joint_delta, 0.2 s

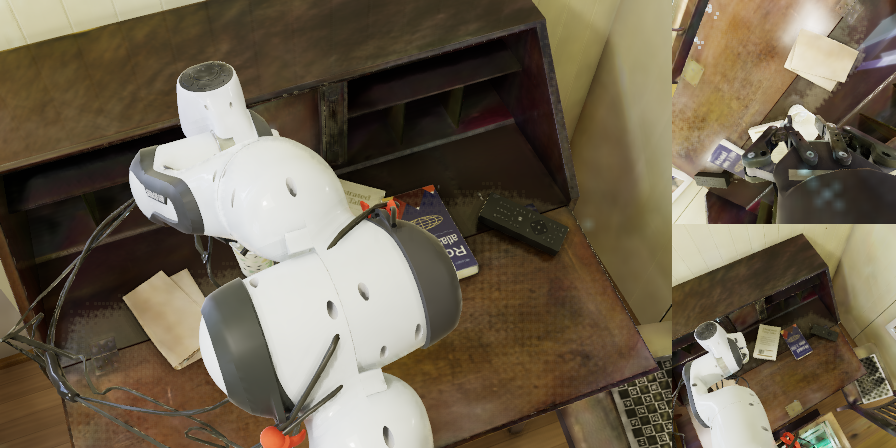R joints -3 7 6 -125 -1 131 55, 544 26 161, -2 0 -100, 78 63 -2, 46. Camera -158 84 1198, 53 -17 -83, -32 -95 -1

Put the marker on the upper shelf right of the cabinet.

R502524500488497548514501
